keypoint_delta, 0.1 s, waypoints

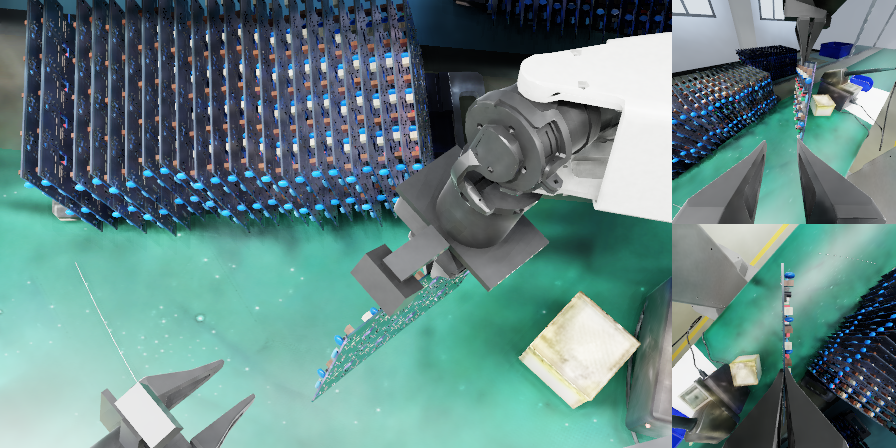R 84 741 218, -19 97 -16, -64 0 77, 2. L -91 785 125, 71 30 63, 67 -1 -74, 37. Camera 984, 0 95 32, 100 0 0

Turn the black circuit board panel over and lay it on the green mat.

R492498489493499502500499496 L504497500509500485508499496
